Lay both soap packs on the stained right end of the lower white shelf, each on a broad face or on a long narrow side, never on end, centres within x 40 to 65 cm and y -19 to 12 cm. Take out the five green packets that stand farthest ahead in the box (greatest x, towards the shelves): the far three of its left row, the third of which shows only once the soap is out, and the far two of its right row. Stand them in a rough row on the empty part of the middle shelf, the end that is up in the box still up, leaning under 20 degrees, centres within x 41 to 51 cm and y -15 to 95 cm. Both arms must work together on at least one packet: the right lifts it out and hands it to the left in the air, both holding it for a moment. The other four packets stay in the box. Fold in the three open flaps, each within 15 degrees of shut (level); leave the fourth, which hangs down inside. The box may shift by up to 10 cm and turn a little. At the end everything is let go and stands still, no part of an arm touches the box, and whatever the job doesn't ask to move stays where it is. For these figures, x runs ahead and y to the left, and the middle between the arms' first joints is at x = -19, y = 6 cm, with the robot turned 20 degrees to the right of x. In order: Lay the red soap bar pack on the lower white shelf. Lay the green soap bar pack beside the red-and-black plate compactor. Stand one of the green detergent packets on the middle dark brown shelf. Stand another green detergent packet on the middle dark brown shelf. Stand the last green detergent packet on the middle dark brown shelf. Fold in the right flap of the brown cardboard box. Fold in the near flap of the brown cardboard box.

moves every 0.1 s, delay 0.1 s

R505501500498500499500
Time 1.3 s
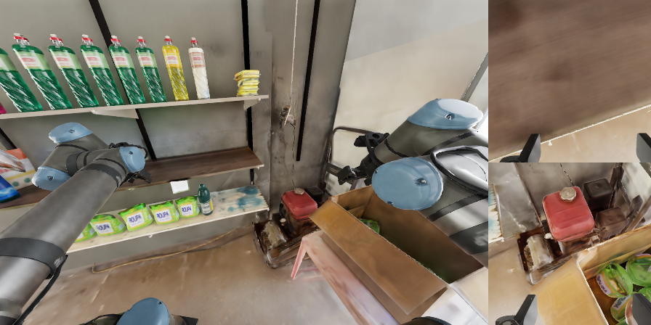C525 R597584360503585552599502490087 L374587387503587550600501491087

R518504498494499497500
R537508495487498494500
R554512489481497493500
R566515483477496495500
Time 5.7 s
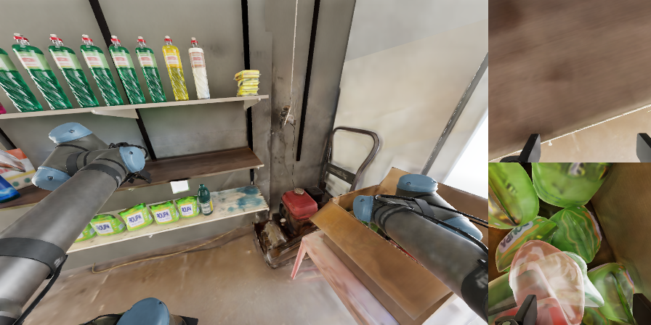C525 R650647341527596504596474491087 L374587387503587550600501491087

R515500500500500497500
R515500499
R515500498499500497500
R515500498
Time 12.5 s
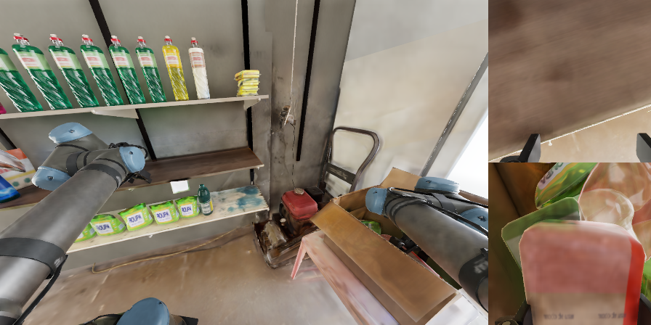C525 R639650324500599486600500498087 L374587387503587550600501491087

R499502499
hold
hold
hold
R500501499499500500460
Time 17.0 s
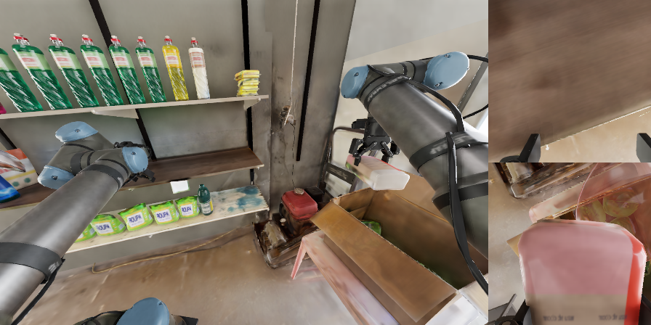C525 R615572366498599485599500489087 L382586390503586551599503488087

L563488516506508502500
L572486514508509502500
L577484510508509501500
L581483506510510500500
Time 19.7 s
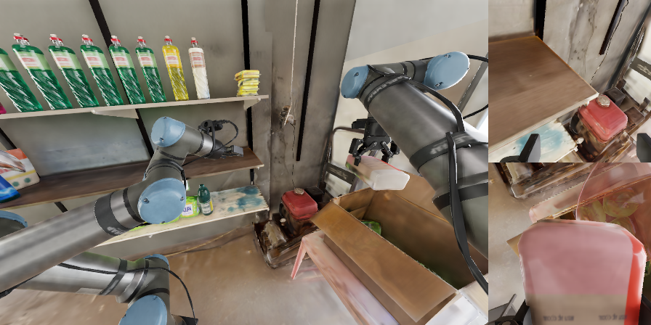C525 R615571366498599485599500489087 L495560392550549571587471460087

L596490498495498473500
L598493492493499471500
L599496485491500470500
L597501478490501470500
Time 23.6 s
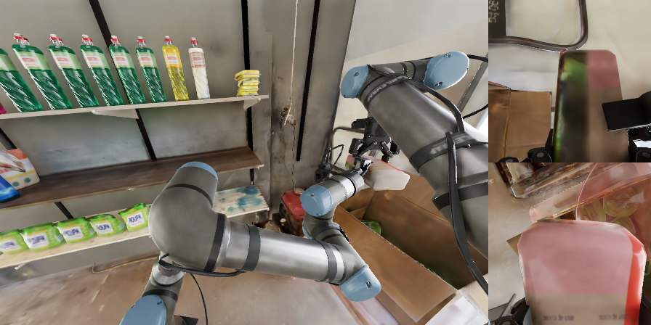C525 R615571366498599485599500489087 L613572364585500552500400500056

L501502501
R501499500500501500514 L501502500
L501502500
L501502500
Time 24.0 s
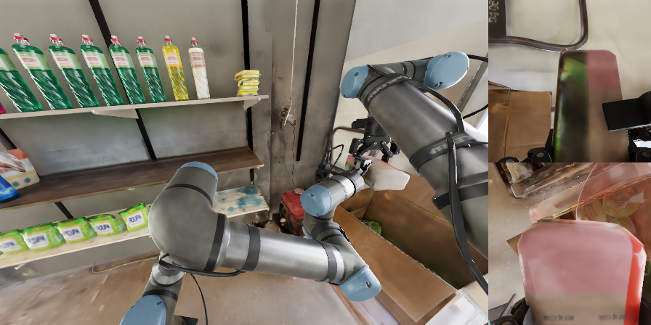C525 R615571366498599485599500488087 L614572364585500552500400500056

L501502501
L501502501
L500503501
L500503500
L500503500
L501503501
L501503501
L501503501
L500503500
L500503500
L500503500
L501503501
R500494501 L501503501
R500489502 L501503501
R500484503 L500504500
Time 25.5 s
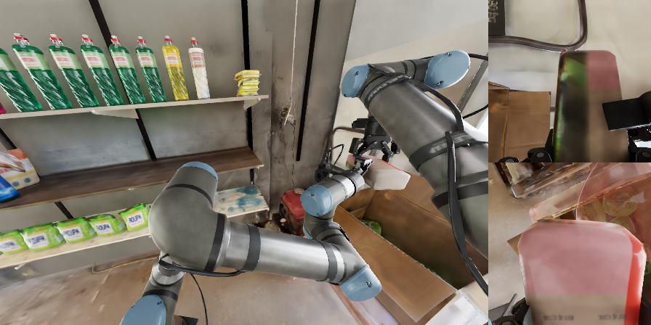C525 R615570366498599485599500488087 L614571364585499552499400500056

R500500500 L501506500
R500500500 L500504500
R500510498 L501503500
R500511498
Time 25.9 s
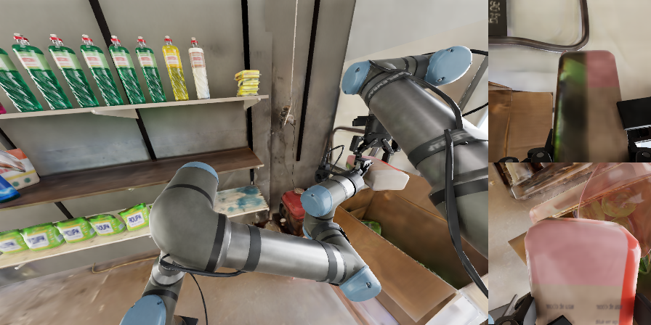C525 R615570367498599486599500488087 L614573364585501552501400500056

R499505498
R499502499 L500498500
R499502499 L500498500
R499502499
R499501500
R499500501
R499500502
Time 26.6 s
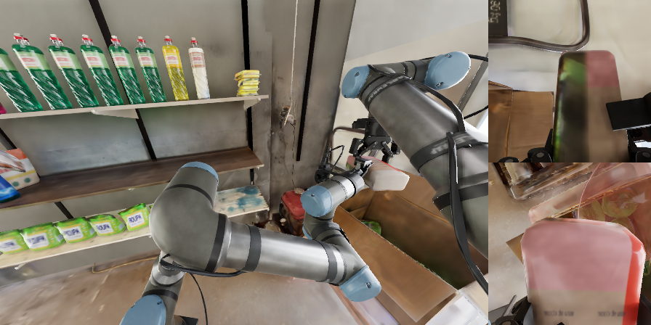C525 R615571366498599485599500488087 L614572364585500552500400500056

R500500503
R500500504
R500500504
R500500503
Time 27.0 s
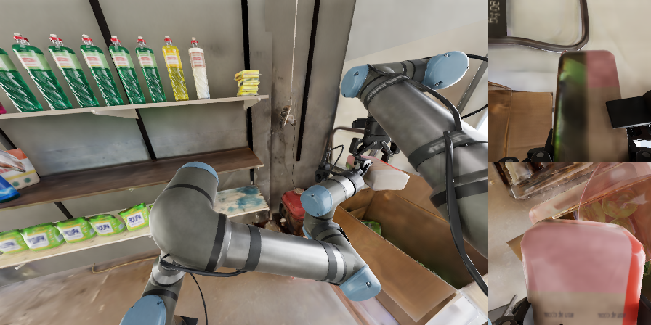C525 R615571367498599485599500488087 L614572364585500552500400500056

R500500503
R500500504
R500500504
R500500504
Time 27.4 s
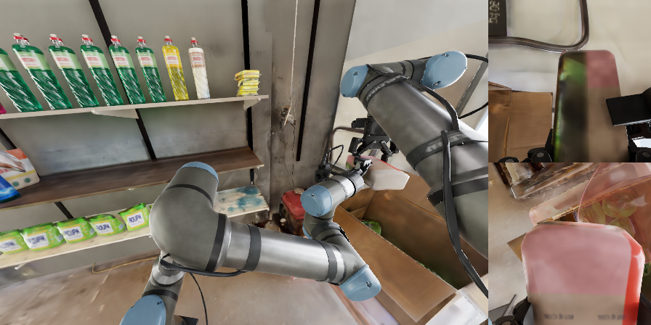C525 R615571368498599485599500488087 L614572365585500552500400500056

R500500504
R501499504
R501499504
R500500503
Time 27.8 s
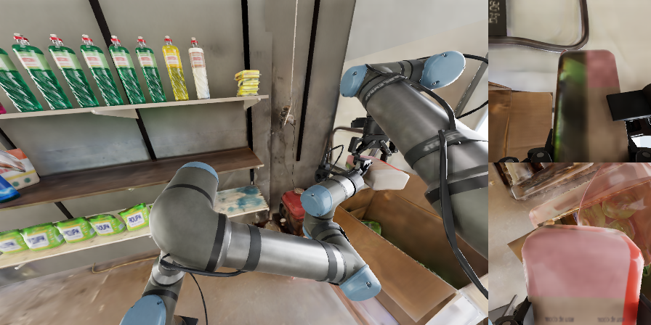C525 R616571369498599485599500488087 L614572364585500552500400500056

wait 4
R500500503
R500499505
R500498504
R501498504
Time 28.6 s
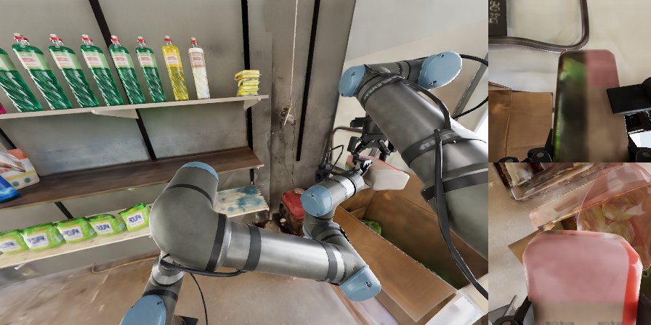C525 R616571370498599485599500488087 L614572364585500552500400500056

R501498504
R501497504
R501498503
R501498503
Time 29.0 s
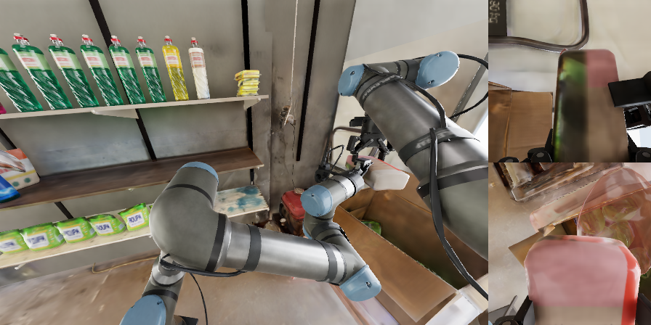C525 R616570371498599485599500488087 L614572364585500552500400500056

R501498503
R501498502
R501498502
R501498502
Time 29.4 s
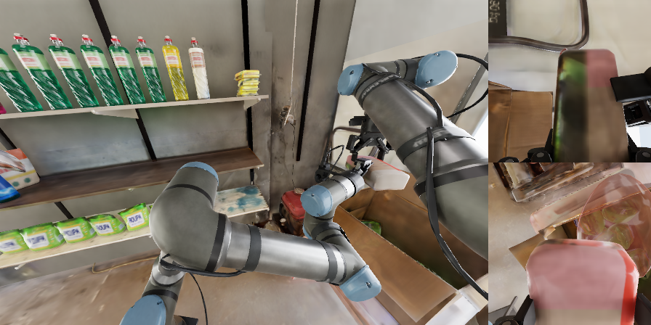C525 R616570372498599485599500488087 L614572364585500552500400500056

R501499502
R500499502
R500499501
R501498502
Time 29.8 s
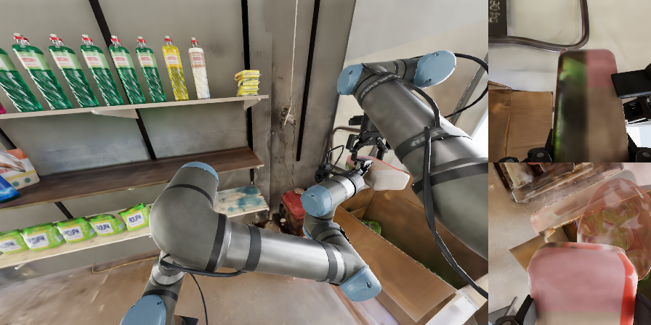C525 R616569373498599485599500488087 L614572364585500552500400500056

R501499502
R501499502
R501499502
R501498501
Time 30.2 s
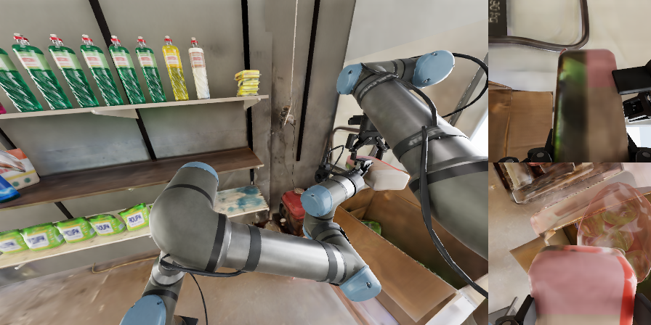C525 R616569374498599485599500488087 L614572364585500552500400500056

hold
hold
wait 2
R501498502
R501497506
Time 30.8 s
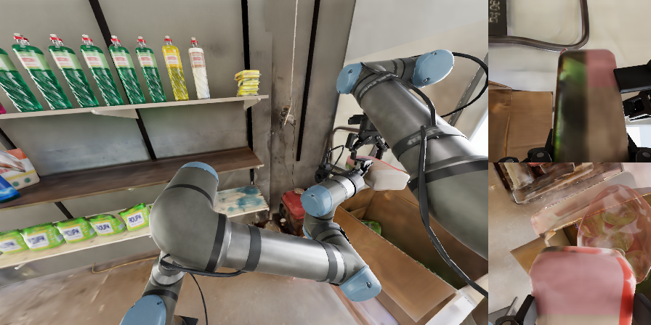C525 R616569374498599485599500488087 L614572364585500552500400500056

R501495508
R501495508
R501490506
R500487504
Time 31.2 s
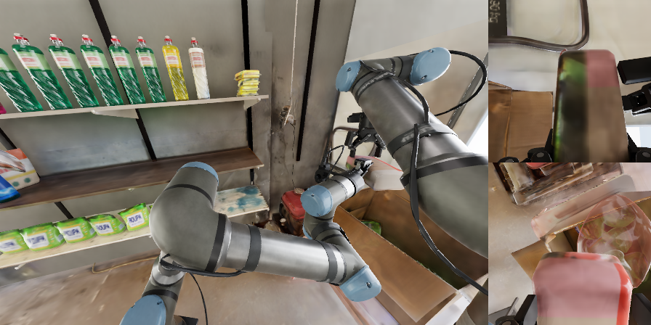C525 R617566377498599485599500488087 L614572364585500552500400500056

R500484503
R500484503
R500484503
R500484503
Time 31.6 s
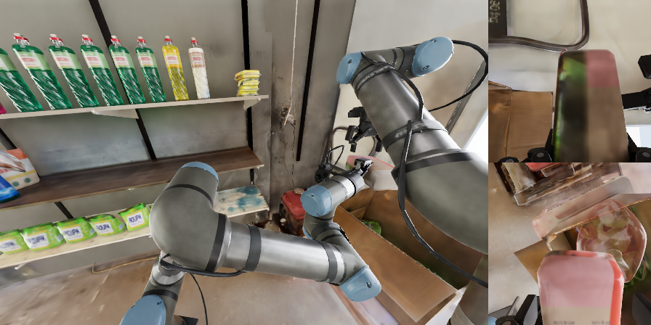C525 R617560378498599485599500488087 L614572364585500552500400500056

R500488502
R500493502
hold
hold
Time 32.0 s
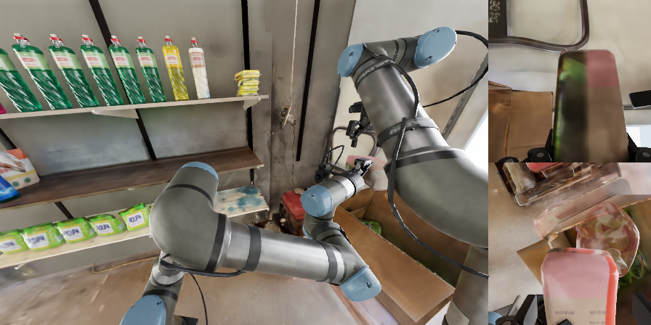C525 R617557379498599485599500488087 L614572364585500552500400500056

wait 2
L495502504501499502490
L483509517503497508490
L463520535505494516490
L440530552507492524490
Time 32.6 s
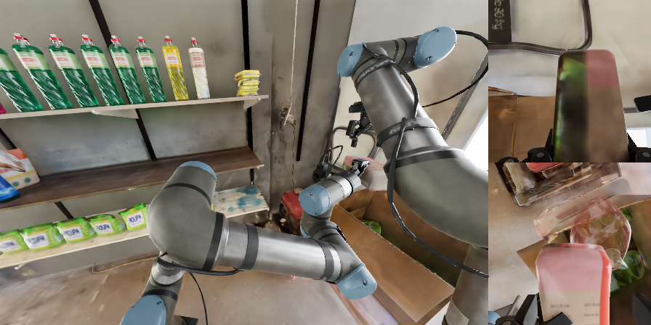C525 R617557379498599485599500488087 L609576370583506555509400497056

L418542562509491531490
L395554567509490538490
L374565564508490542490
L412543539504494528490
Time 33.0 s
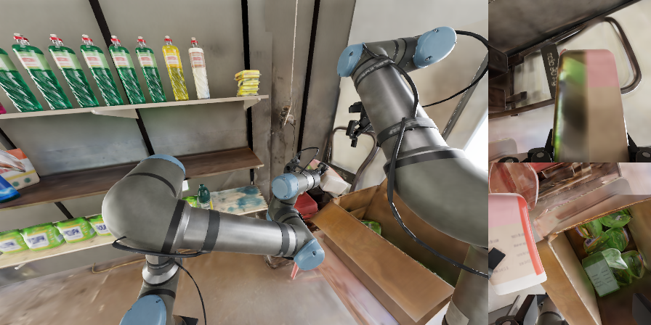C525 R617557379498599485599500488087 L574595393567534566552415491056

L402548532503495529490
L384557526501496534490
L393553524501496530490
L393551512498497529490
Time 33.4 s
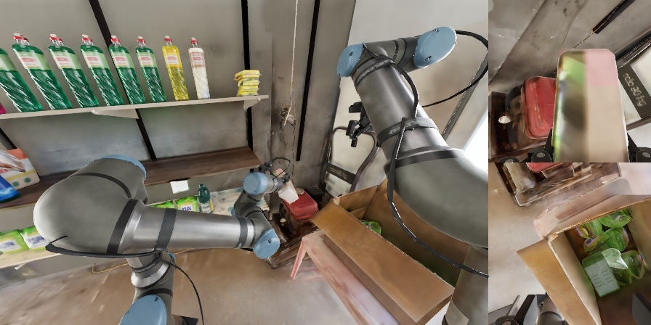C525 R617557379498599485599500488087 L534615404544555571582443493056

L383558503496498531490
L393553503496498528490
L403547494495499524490
L404547486494500523490
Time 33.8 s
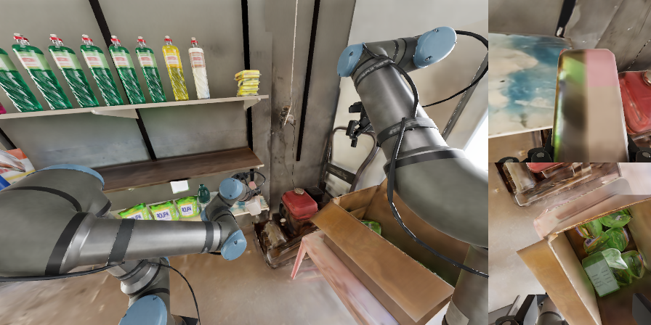C525 R617557379498599485599500488087 L502630405525568569595468496056

L377561479492500530490
L409544480493501522490
L445527486495500513490
L476511493497500506490
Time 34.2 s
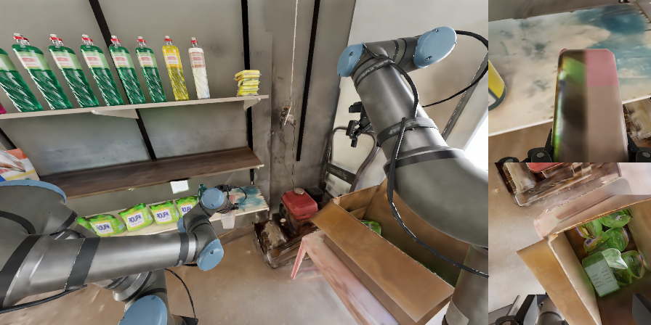C525 R617557379498599485599500488087 L465649398502578562600499498056

L494503498
hold
hold
hold
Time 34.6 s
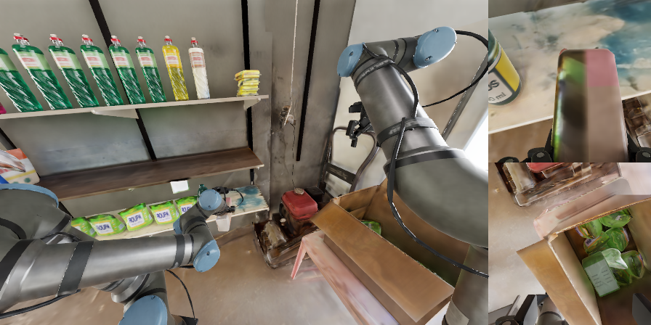C525 R617557379498599485599500488087 L464649397501579561600500498056

hold
L502500504
L505501517
L509504536
L509509555
L507516567
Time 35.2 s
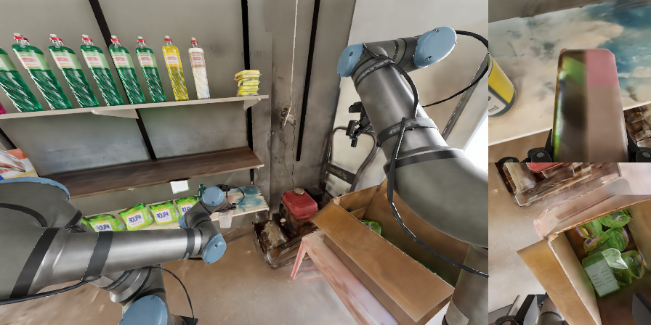C525 R617557379498599485599500488087 L466651408501579561600500498056

L501523573
L495528570
L491528558
L492520538
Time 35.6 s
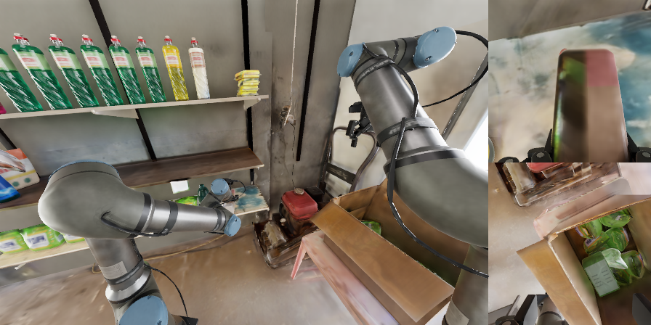C525 R617557379498599485599500488087 L466659433501579561600500498056

L496510517
L499502505
hold
hold
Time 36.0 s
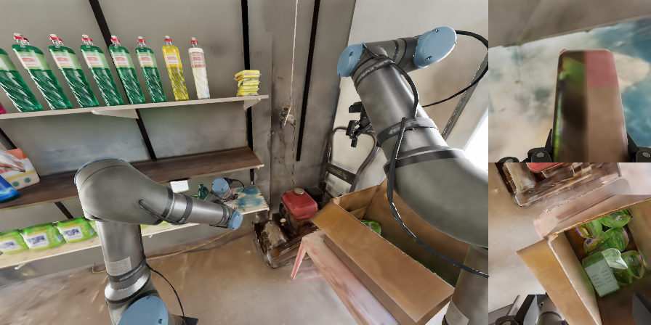C525 R617557379498599485599500488087 L465662437501579561600500498056

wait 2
L500500500500500500531
L500500500500500500531
L500500500500500500531
L500501499500500500524
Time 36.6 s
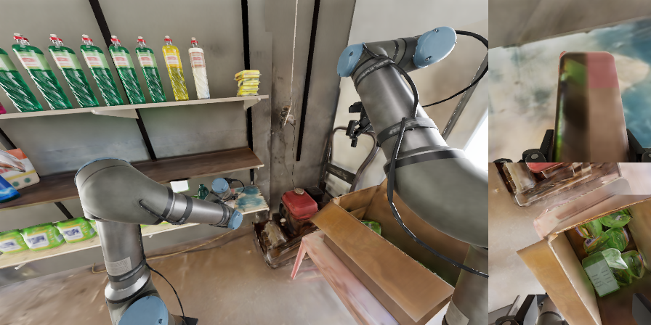C525 R617557379498599485599500488087 L465662438501579561600500498075

L500501499500500500512
hold
hold
hold
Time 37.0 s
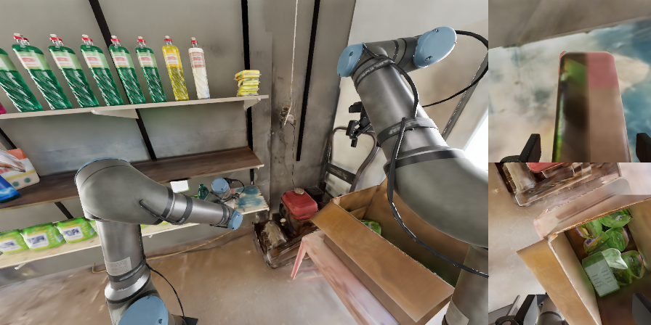C525 R617557379498599485599500488087 L465662437501579561600500498087

L502498493
L506489476
L509479453
L509472434499499500500
L504474424
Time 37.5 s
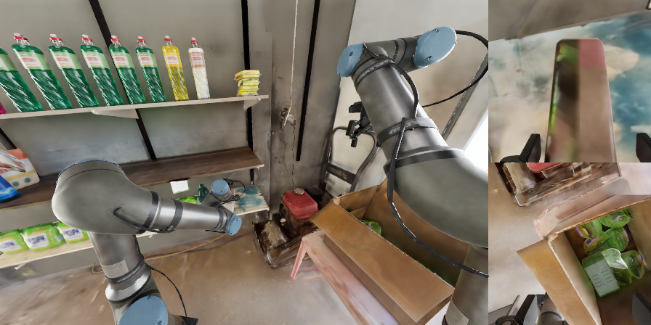C525 R617557379498599485599500488087 L467656423501579561600500498087

L497479424
L491487432501501499500
L489494447
L492498467
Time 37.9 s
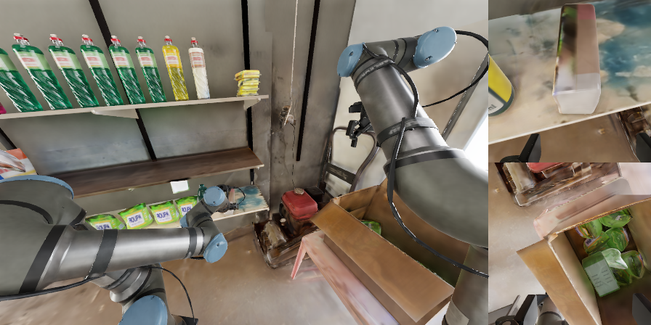C525 R617557379498599485599500488087 L465651398502579561600500498087

L496500485
L499500496
hold
hold
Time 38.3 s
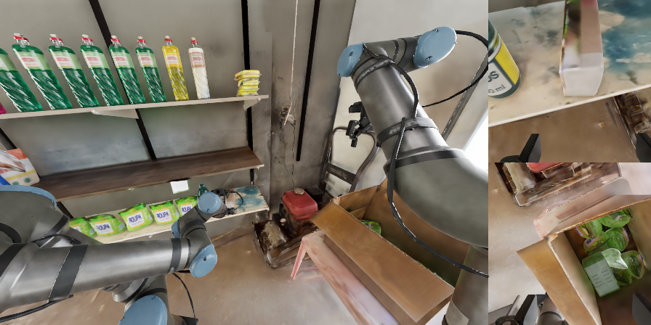C525 R617557379498599485599500488087 L464651395502579561600499498087

hold
R501501499
R505505498
R510510495502499500500
R516514491503498501500
R520519486504498501500
R523525482504498501500
